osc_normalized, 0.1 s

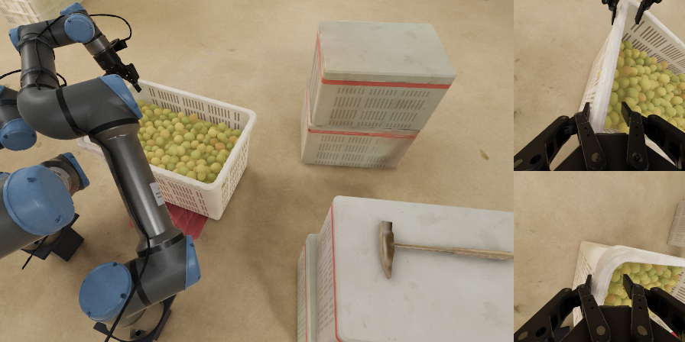R 542 330 279, 6 -43 -90, 44 -80 41, 56. L 322 282 283, 54 -13 -83, 44 -80 41, 56. Camera 42 -585 1073, 48 32 -82, 56 -83 0

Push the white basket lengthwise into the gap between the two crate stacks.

[0.000, 0.000, 0.000, 0.000, 0.000, 0.000, -0.29, 0.002, -0.002, 0.003, 0.000, 0.000, 0.000, -0.28]
